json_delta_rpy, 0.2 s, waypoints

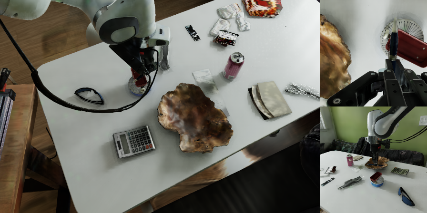R 640 227 144, 2 -4 -100, -62 79 -4, 10. Camera 648 -308 897, 4 45 -89, 100 -8 0

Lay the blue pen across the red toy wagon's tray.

{"arm": {"position": {"x": -15.4, "y": 12.7, "z": 5.8}, "rotation": {"roll": 0.6, "pitch": 0.0, "yaw": -5.8}, "grip": 0.00}}
